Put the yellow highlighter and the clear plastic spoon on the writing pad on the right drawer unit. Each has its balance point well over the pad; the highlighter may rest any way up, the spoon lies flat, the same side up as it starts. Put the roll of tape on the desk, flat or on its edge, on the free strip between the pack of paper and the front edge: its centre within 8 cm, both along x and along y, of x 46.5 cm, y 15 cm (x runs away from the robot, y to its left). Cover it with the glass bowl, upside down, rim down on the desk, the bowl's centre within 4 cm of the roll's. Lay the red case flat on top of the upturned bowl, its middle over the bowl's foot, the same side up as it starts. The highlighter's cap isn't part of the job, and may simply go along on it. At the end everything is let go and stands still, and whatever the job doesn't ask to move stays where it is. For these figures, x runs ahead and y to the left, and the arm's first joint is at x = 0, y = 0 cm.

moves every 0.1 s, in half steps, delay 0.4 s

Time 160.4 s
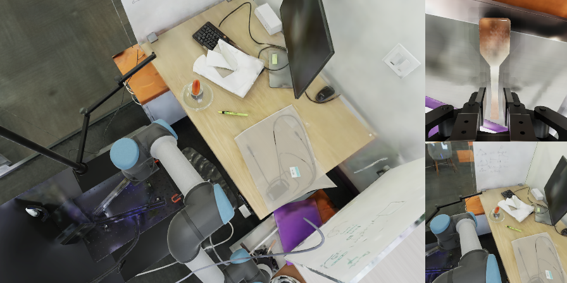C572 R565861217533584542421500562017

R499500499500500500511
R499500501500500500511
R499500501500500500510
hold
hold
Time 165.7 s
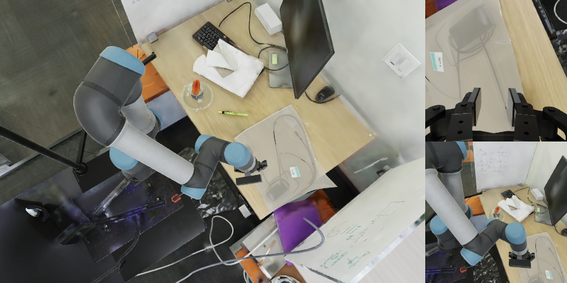C572 R541782305533594502407533488028

R480612740458404498500
R454616756455398496500
R457594704465418497500
R434600720461410496500
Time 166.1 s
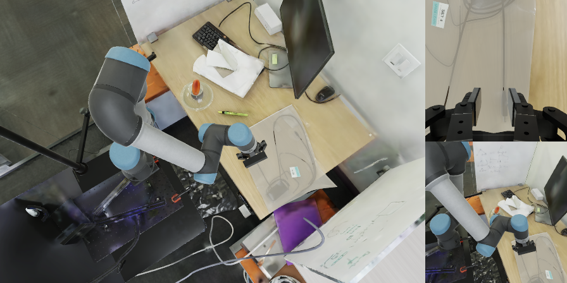C572 R544793330532595499418528451028

R414600719459408494500
R427580671468428495500
R415578667469428493500
R416568644472436493500
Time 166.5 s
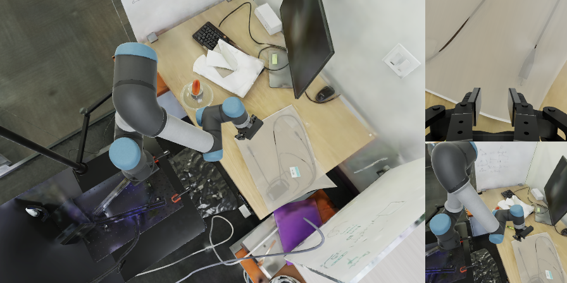C572 R540805357535594496443518420028

R425556616478446494500
R445540581483462497500
R464526550490476498500
R481516526494488500500
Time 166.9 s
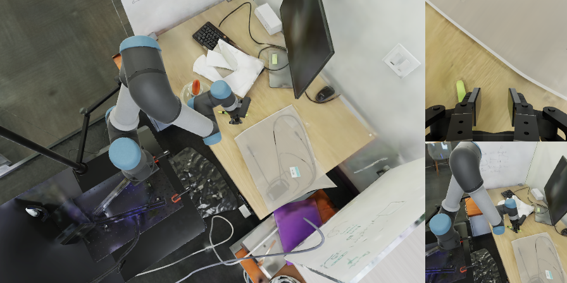C572 R531815379539592495471507404028

R491510511497494500500
R496508504
R499506501
R499506499
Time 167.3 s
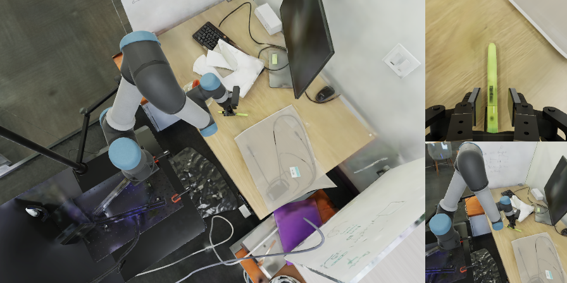C572 R524819389542591495486501401028

R499504499
hold
hold
hold
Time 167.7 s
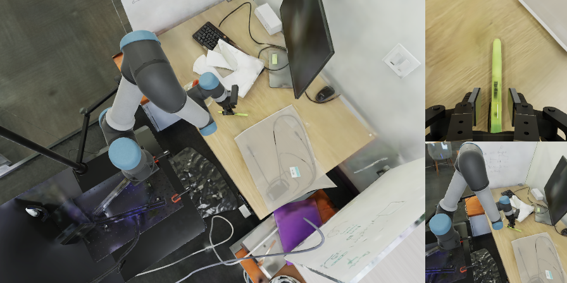C572 R524820389542591495488500401028

hold
R506510497
R514530495
R519540494
R517534495
R513524499
R508514500
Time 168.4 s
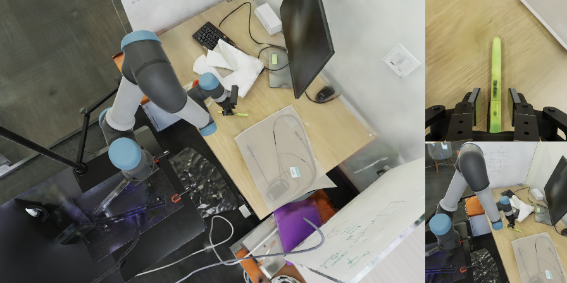C572 R524821389542591495488500401028

R506506500
R504502502
hold
hold
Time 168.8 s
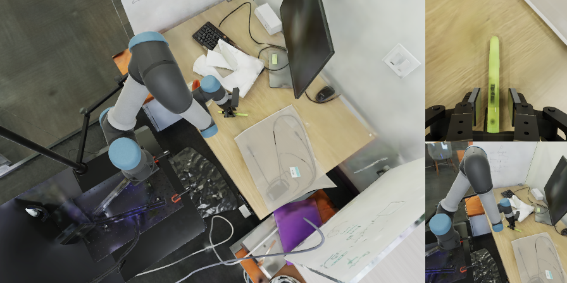C572 R525825388542591495488500401028

hold
R501500501500500500472
R500500500500500500472
R500500500500500500472
hold
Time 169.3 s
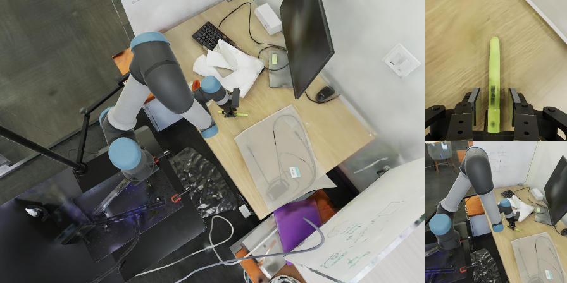C572 R526825388542591495488500401028

R499500499500500500481
R499500499500500500490
R499500499500500500489
R499500499500500500489
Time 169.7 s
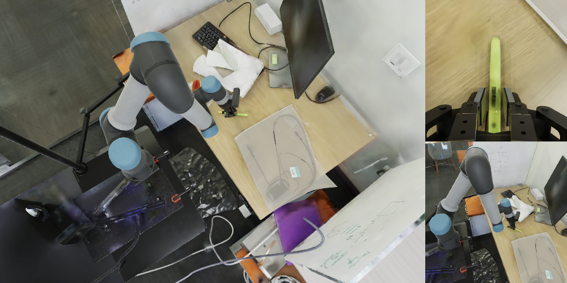C572 R526825389542591495488500401011

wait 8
R500464497500504500490
R500426494499506501490
R498410477499522501490
R496404460497536503490
R492414447496550501490
R491426437496558501490
R491432435496562501490
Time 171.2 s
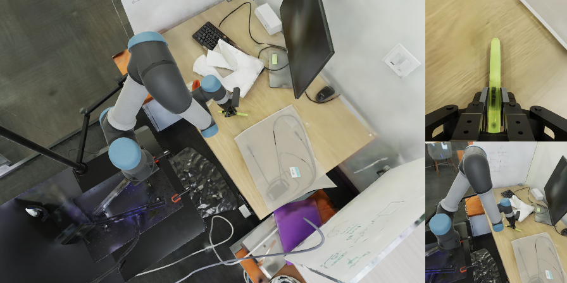C572 R526821388541591494486500401011

R491436432496564501490
R493440433496564501490
R492442436497566503490
R494444438497566503490
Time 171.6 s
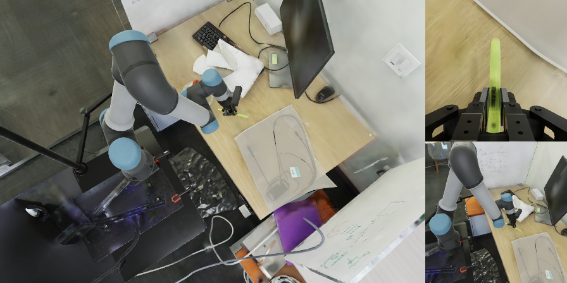C572 R524811382538591484466498406011

R492446439497566503490
R491448440496566501490
R489450442494566500490
R493462457496550498490
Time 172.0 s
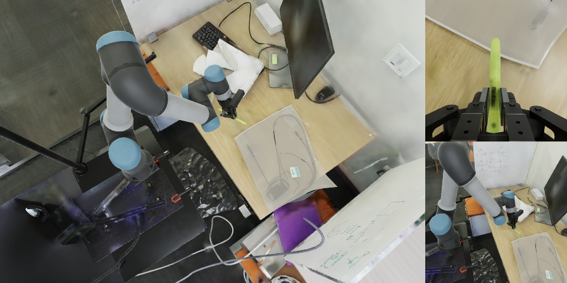C572 R523805374531591474442496418011

R495472472496534498490
R499482484499520499490
R502488493499510499490
R503490497
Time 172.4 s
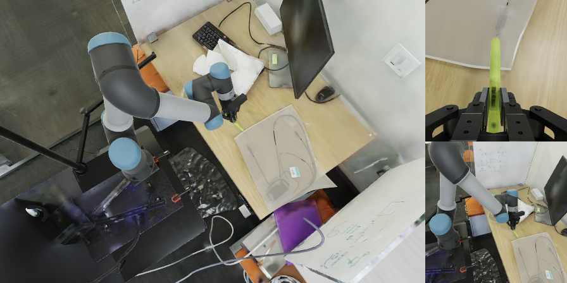C572 R522799367522591465423494437011

R503492497
R504494499
R503496500
hold
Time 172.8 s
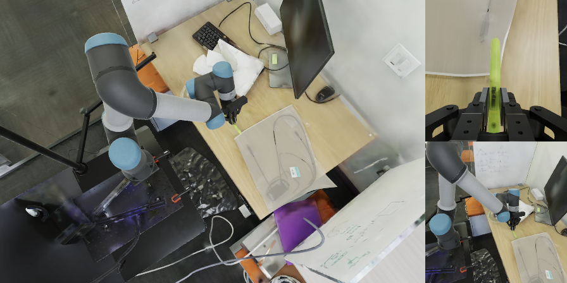C572 R521798365519591463418494443011

hold
hold
R500502497501502501490
R503504489503508500490
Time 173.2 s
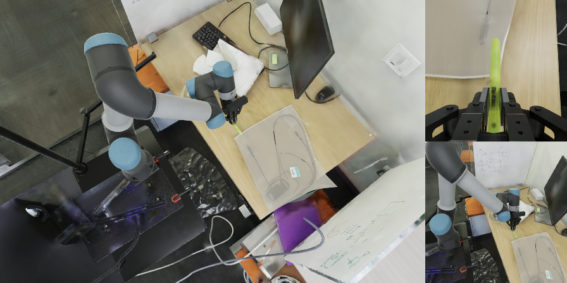C572 R522797364519591462417494444011

R508508473507520499490
R514514457511536498490
R519518438519552496490
R523524419523568495490
R526528402526584495490
R525532386530598494490
R526534372531610493490
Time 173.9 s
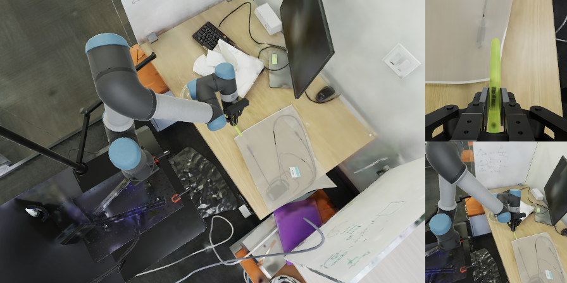C572 R523798361516592463412496452011

R523534361531622493490
R521534349534632493490
R516534341534642493490
R512532333534650496490
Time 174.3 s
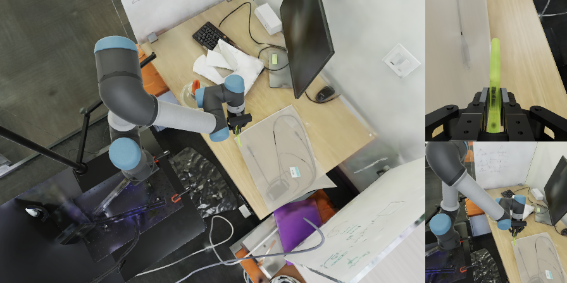C572 R526800349507595470401503486011

R506530330535654497490
R501526327534658498490
R495522327535660500490
R491518328534660501490
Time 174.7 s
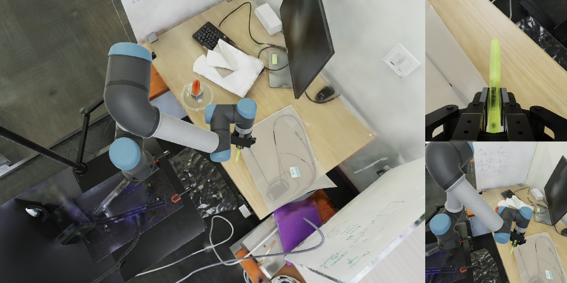C572 R529804331497598483409505540011

R486514330535660503490
R482510334534656504490
R478506338534650504490
R474504346534644507490
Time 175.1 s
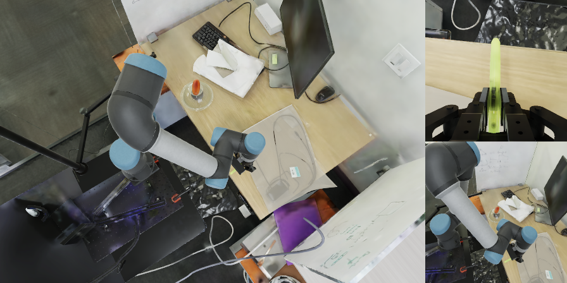C572 R530807310493600501453496588011

R471502355534634507490
R468500366531624507490
R469498379531612507490
R471496393527598505490
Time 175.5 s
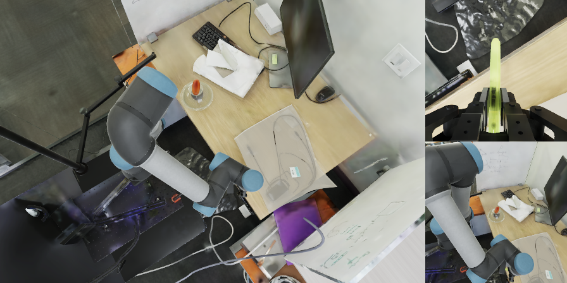C572 R528807290498598518515483597011

R474496410524584505490
R477498428520566504490
R482500448515548502490
R488502467510530502490
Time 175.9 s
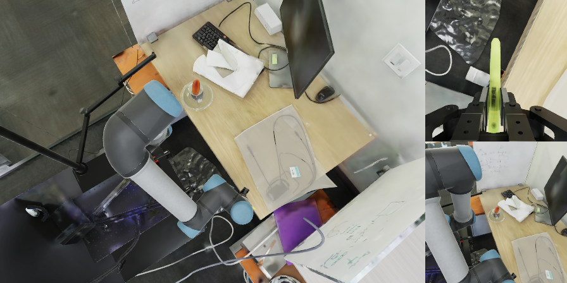C572 R524807274508595529560472575011

R492502483507518502490
R495504494504508502490
R497504500
R499504501
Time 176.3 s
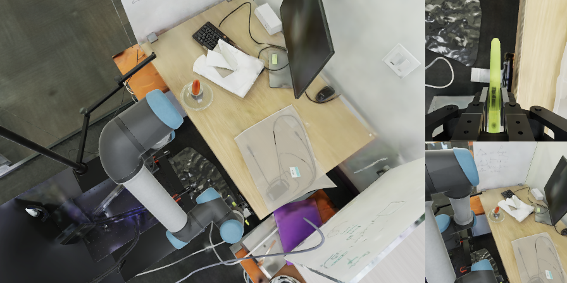C572 R522806265515593533578468555011

R500504503
R500504503
hold
hold
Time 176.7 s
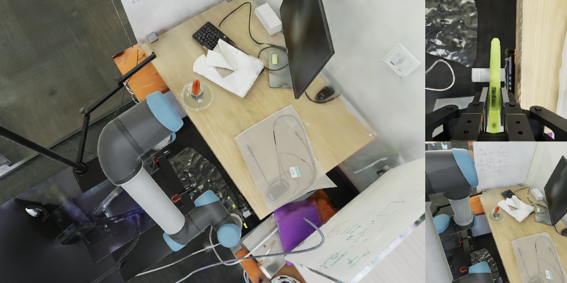C572 R521806264515593534580468552011

R503502497500502500490
R512504486501508501490
R524510470501516501490
R540516449501526504490
R556524428503538506490
R573534411504548507490
R586544393504558507490
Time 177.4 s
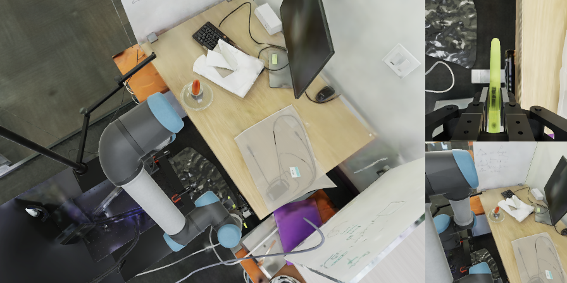C572 R522807264516593534581468550011

R596556380505566509490
R604566371507574510490
R608578364510580510490
R610588360511584509490
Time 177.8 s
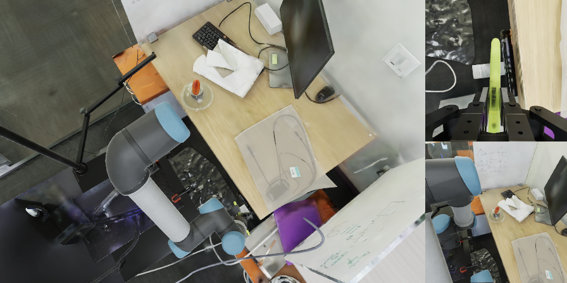C572 R529810255519593533589470535011

R610598357514586509490
R607606360515586508490
R601612365515586508490
R595616373517584506490
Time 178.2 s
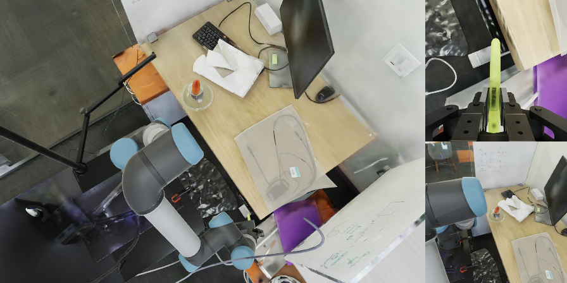C572 R541818240524593529596473505011

R586616381517580506490
R579614394517576503490
R569608406517568503490
R558598419515562502490
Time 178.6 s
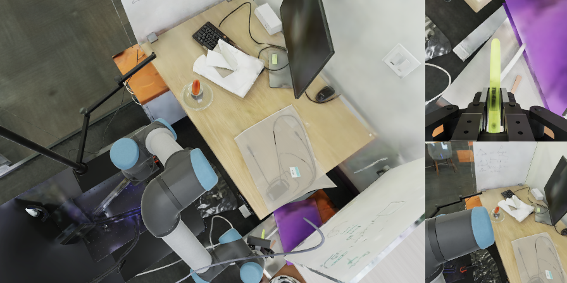C572 R554831223531592525593478469011

R548586434514552501490
R536570448511542500490
R525550463508530500490
R515532475506520500490
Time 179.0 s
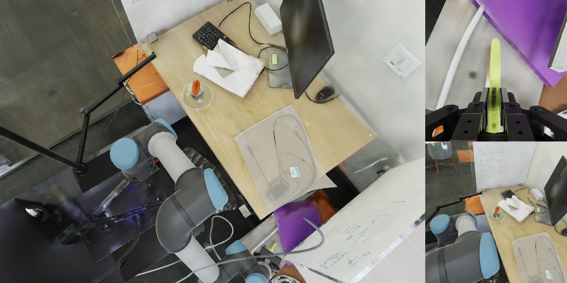C572 R563845211536591522579483441011

R510518485503512500490
R506508492
R503504494
R502500496
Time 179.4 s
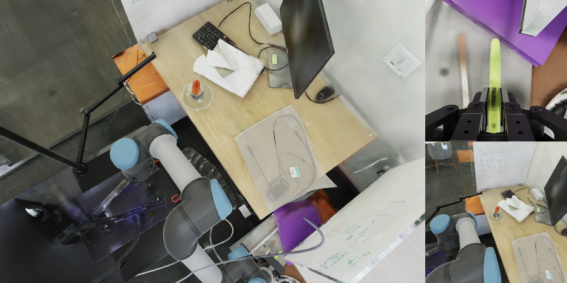C572 R567853205539590520568486428011

hold
hold
hold
R501504499
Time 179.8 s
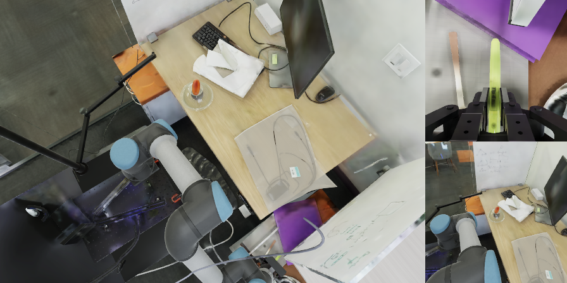C572 R567854205540590520566487426011

R500508500
R500514500
R500516500
R500516500
R500516500
R500512500499498499490
R500512500
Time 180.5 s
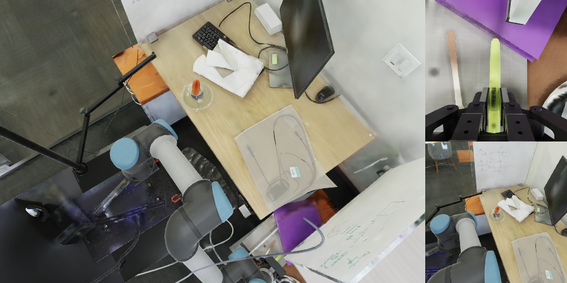C572 R568855204540590519566486426011

R500510500
R499510501
R499510501
R499510501
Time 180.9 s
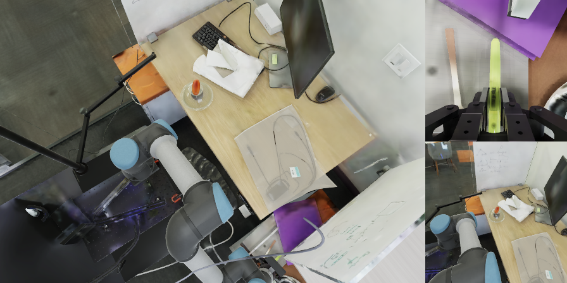C572 R568857204540590519566486426011

R499510501
R501510501
R501510501
R501508501
